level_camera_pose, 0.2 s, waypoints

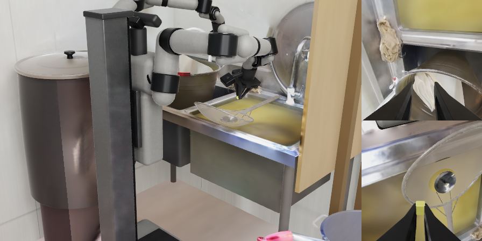R 227 525 1642, -19 94 30, -50 -35 79, 9. L 188 415 1997, 21 94 28, -70 35 -63, 25. Camera 954, 0 36 93, 100 0 0
R557631660481594530450465579009 L547604749521594528430535437025

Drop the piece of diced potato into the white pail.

R557631660481594530450465579000 L546602752523592532428538442026
